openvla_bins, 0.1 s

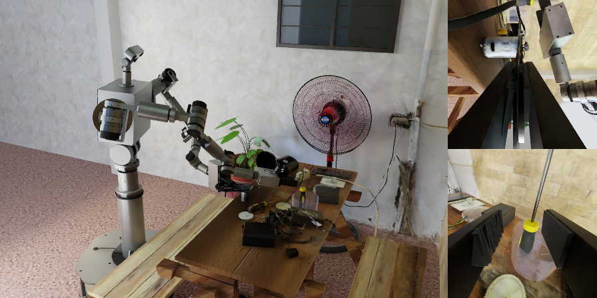R 301 144 1761, 98 18 13, 9 21 -97, 45. L 34 166 1906, 58 27 -77, 0 -94 -34, 7. Camera 875, 0 -94 -34

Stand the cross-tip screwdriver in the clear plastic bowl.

120 126 126 128 128 128 161 128 128 128 128 128 128 2
